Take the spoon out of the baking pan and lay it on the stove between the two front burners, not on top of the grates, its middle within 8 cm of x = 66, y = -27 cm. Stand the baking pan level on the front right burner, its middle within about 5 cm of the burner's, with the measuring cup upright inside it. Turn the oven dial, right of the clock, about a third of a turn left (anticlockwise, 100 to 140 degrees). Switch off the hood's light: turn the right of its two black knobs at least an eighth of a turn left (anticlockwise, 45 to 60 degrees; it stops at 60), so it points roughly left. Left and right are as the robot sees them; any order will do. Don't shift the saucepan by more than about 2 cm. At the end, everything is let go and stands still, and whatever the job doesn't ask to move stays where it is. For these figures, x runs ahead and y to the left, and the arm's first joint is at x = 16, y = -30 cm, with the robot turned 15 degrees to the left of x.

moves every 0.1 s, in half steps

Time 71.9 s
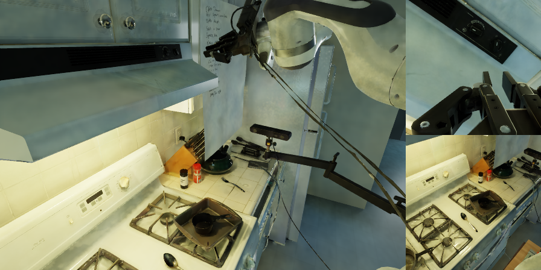C523 R502511445415522547529444578022e587537306

R438480550490502513500
R449484544491502511500
R460486538492504510500
R468486534492504508500
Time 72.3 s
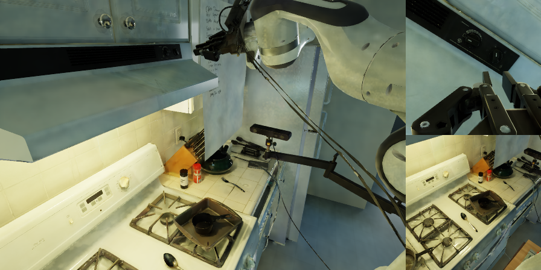C523 R495510449413520545529447579022e583537312

R477486529493504506500
R480488526495504507500
R481490525495504507500
R479492524492504508500
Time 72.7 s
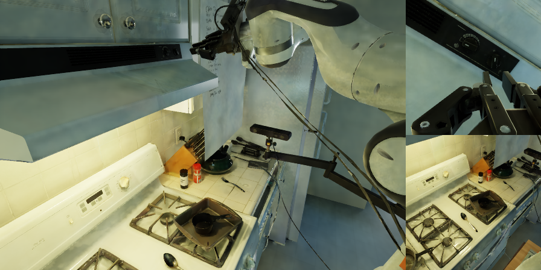C523 R491509451413519545530448580022e580537315

R479492524493504506500
R484492523493506506500
R489492521496506505500
R492492518496506505500
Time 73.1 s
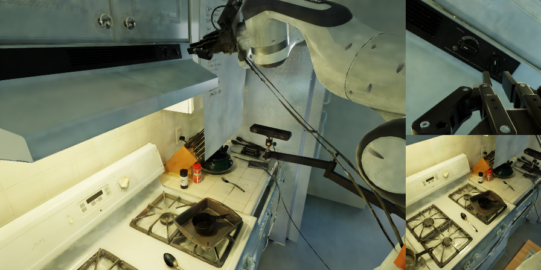C523 R489509452412518545530448580022e579537316

R496492516496506505500
R496492514496506505500
R498494514496506505500
R497496512494504504500
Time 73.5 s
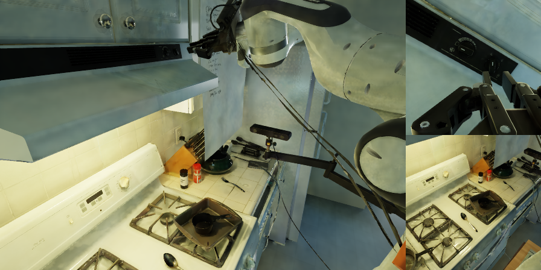C523 R489508453413517546532449580022e578537317

R498498510
R500498506
hold
hold
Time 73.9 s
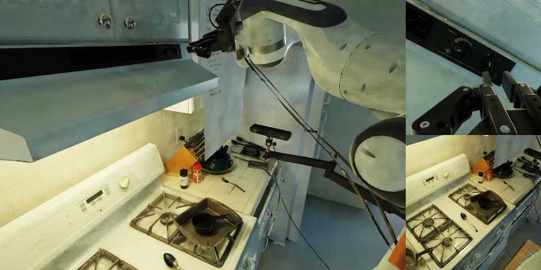C523 R489508454413517547533451581022e577537318

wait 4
R482508507
R467510516
R464512519
R461510525
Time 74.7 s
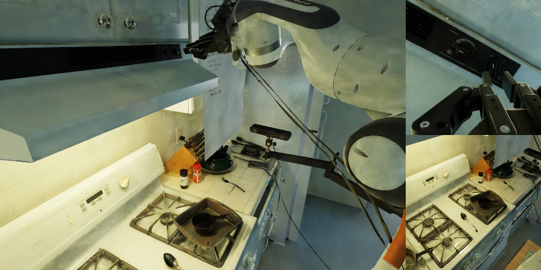C523 R485509455413518546533451581022e576538320

R465506526
R470502524
R477500519
R480498516
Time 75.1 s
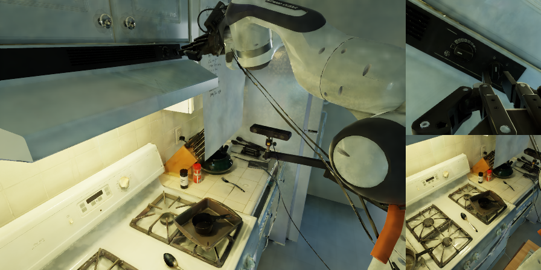C523 R481511458413518546532451581022e573539323

R483498515
R483498515
R486498512
R486500512
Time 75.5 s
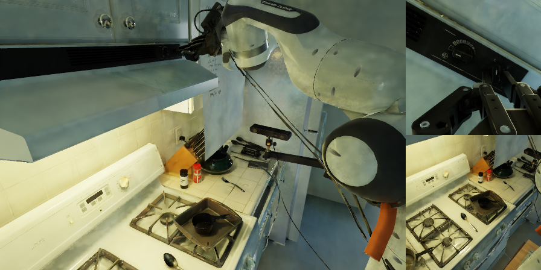C523 R479511460413518546532451581022e571539324

R487500510
R490498509
R490498509
R493498506
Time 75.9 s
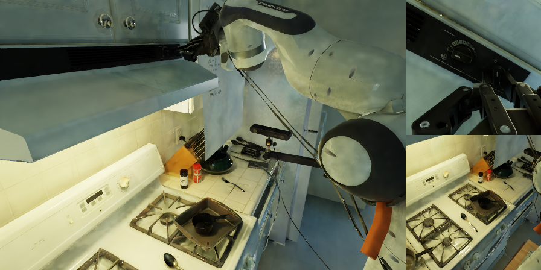C523 R478511460413518546532451581022e570539325

R496498505
R498496504
R498496504
R498496504
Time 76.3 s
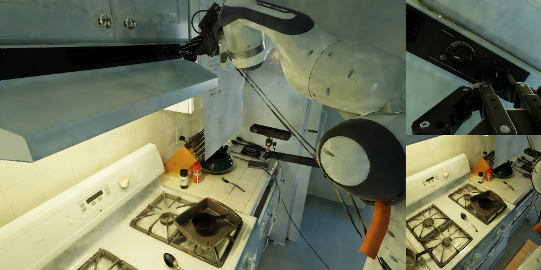C523 R478511461413518546533451581022e570540325

R498498504
hold
hold
hold
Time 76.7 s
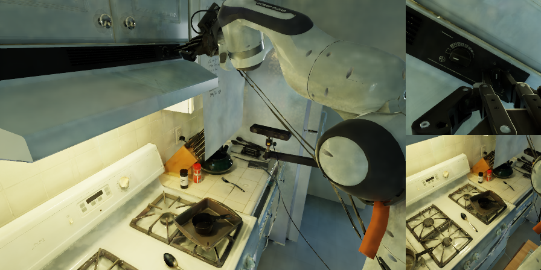C523 R477511461413518546533451581022e570540326

R501500503
R499500502
R499502502501500498478
R499502502501500498478
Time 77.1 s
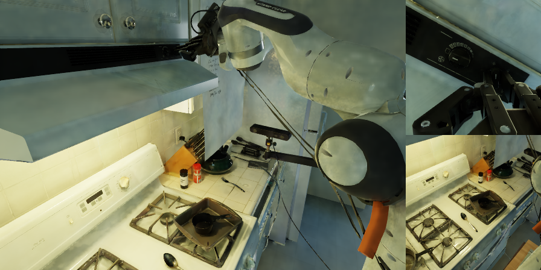C523 R477511461413517546533451581015e570540326

R500502500501500498480
R500502500501500498491
R500502500501500498491
R500502500501500498491
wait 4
R500502500511498494491
R500502500523496488491
R500502500542492477491
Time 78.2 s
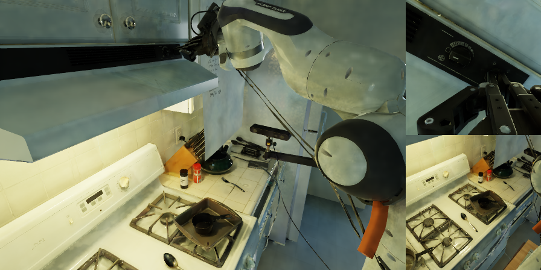C523 R477511461413517546531447579010e570540326

R500502500556488469491
R500502500565486464491
R500502500570486462491
R500502500570486462491
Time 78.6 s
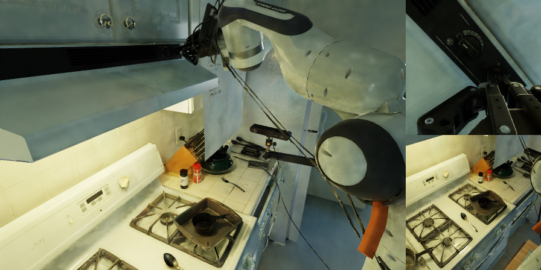C523 R477511461413518546517422561010e570540326

R500502500573486461491
R500502500573486461491
R500500500573486461491
R500500500564488466491
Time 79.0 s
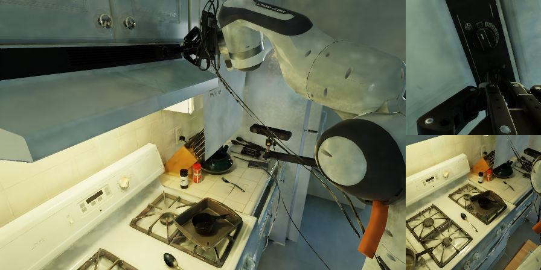C523 R477511461413518546498405532010e570540326

R500500500555490471491
R500500500537492479491
R500500500525496487491
R503500499515498491514
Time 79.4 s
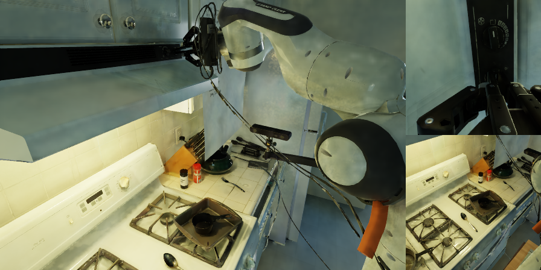C523 R477511461413518546489402516010e570540326

R505500498511498494513
R510498496509498495513
R514498493509498495500
R515500491506498496500
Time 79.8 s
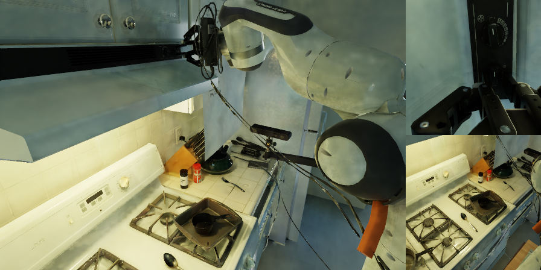C523 R478511462413517547488402515023e570540326

R511500489506498496500
R507502488506498496500
R505502487506498496500
R505502487506498496500
R505502487506498496500
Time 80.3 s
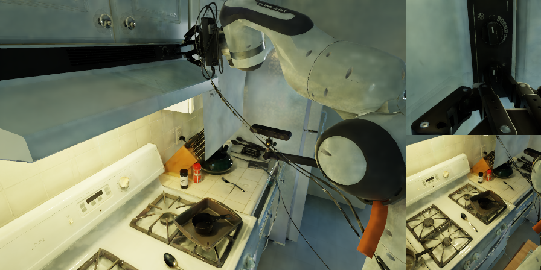C523 R478510462413517547488402514023e570540326

R505502487506498496500
R505506489
R504508491
R503508493
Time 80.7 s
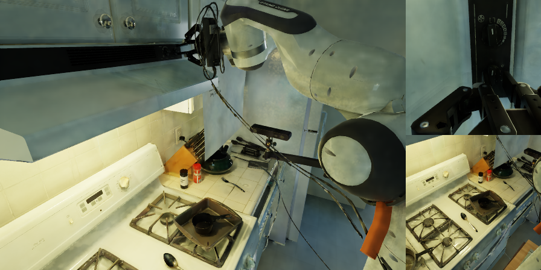C523 R479510461413517547487402511023e570539325

R502506496
R501504498
hold
hold
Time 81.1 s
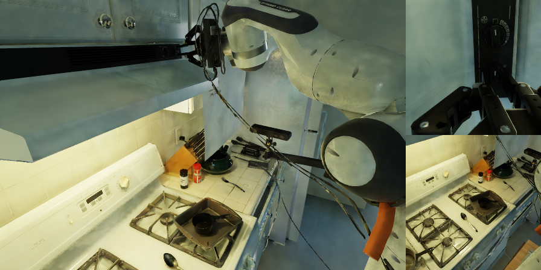C523 R479511460413517547486402511023e571539324

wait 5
R508498497
R516496492
R542490478
R563486468
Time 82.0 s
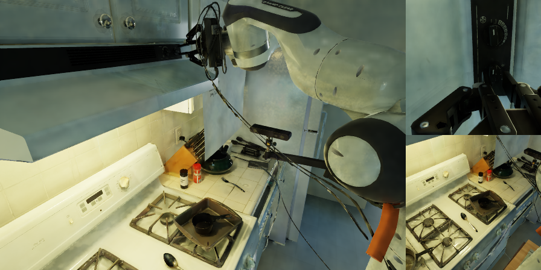C523 R481510459414517547486402511023e572539323

R559488468
R560490465497498501537
R552494463496496500537
R549498466496496498535
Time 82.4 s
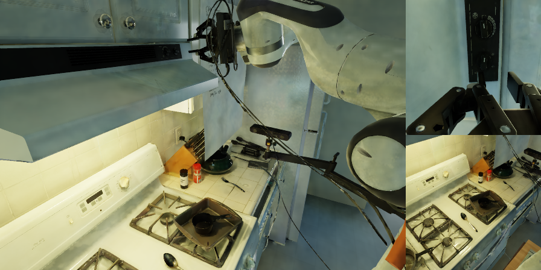C523 R490507456414516549488401510039e577537318

R542500468496494498526
R536502472496494498517
R527504477496494498508
R524506480496494498500
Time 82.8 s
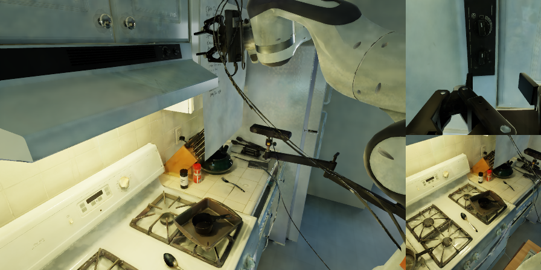C523 R494505453414516549488401511061e581537315

R520504483497494497500
R520504483497494497500
R522502483497494497500
R520502483496494498500
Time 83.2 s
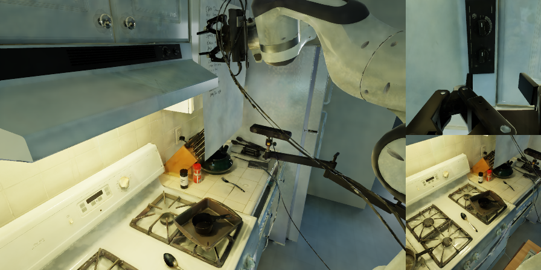C523 R497505451414516549487401510061e582537313

R516502487496494498500
R511504489496494498500
R506506492496494498500
R505506493496496498500
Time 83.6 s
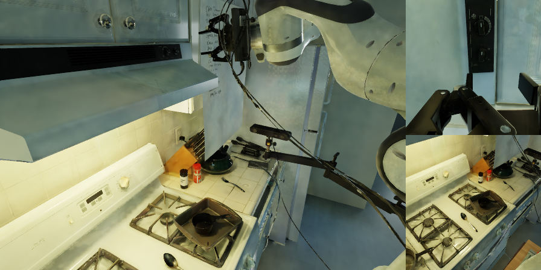C523 R498505451414516548488401511061e583537312

R503506493496496498500
R503504493496496498500
R505502493
R503502497
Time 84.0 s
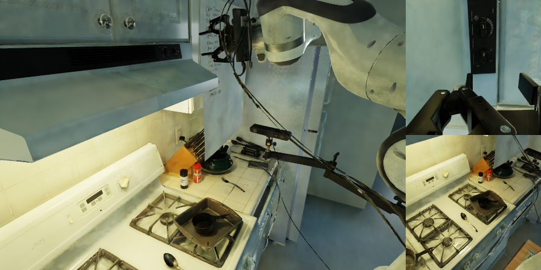C523 R498506450413517547487402511061e583537312

hold
hold
hold
hold
hold
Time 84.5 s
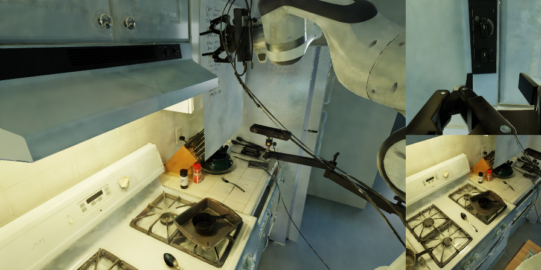C523 R499506450413517546487402512061e583537312

hold
hold
hold
hold
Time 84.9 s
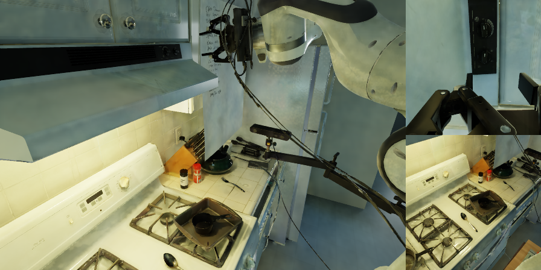C523 R499506449413517546487402512061e583537312

hold
hold
hold
hold
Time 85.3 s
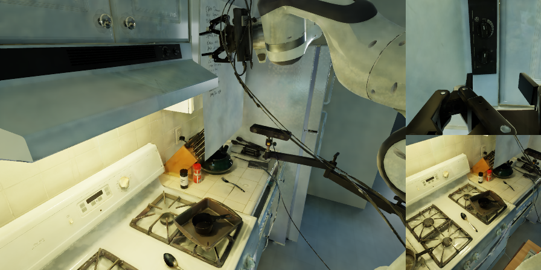C523 R499506449413517546487402512061e583537312

hold
hold
hold
hold
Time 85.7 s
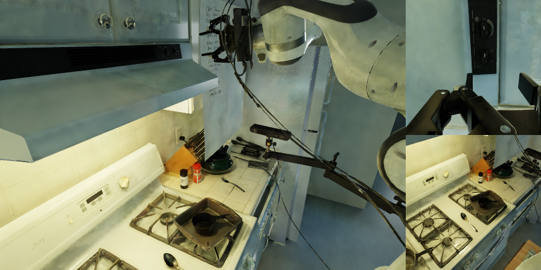C523 R499506449413517546487402512061e583537312

hold
hold
hold
hold
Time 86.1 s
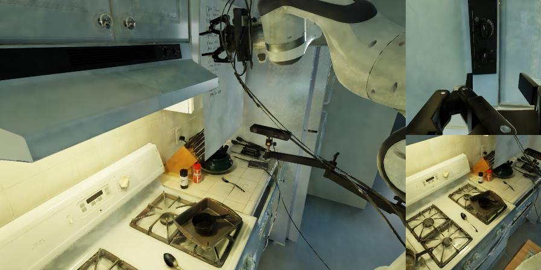C523 R499506449413517546487402512061e583537312

done
